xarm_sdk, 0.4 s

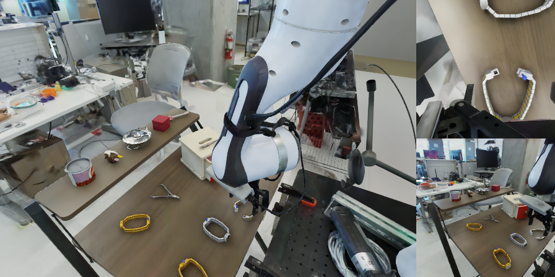R 424 -38 44, 0 0 -100, 95 -30 0, 89. Camera 272 421 611, 43 -71 -56, -86 -52 0
arm.set_servo_cartesian([424.1, -38.0, 43.5, -179.7, -0.1, 72.6])
arm.set_gripper_position(850)

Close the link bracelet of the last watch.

arm.set_servo_cartesian([425.1, -38.2, 36.9, -179.8, 0.0, 72.5])
arm.set_gripper_position(846)
